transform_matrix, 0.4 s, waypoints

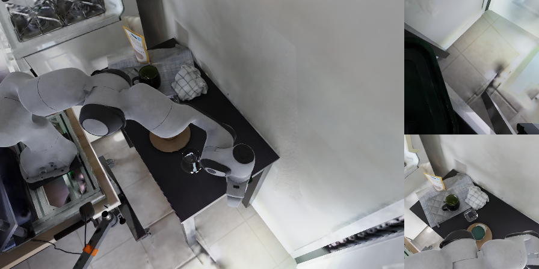R 547 -483 17, -1 -2 -100, -68 -73 2, 74. Camera 236 -742 1097, 26 43 -87, 85 -53 0
matrix: 0.730 -0.683 -0.010 0.547 -0.683 -0.730 -0.016 -0.483 0.003 0.018 -1.000 0.017; gripper: 0.074

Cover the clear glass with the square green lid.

matrix: 0.712 -0.702 -0.029 0.537 -0.702 -0.712 -0.023 -0.507 -0.004 0.036 -0.999 0.001
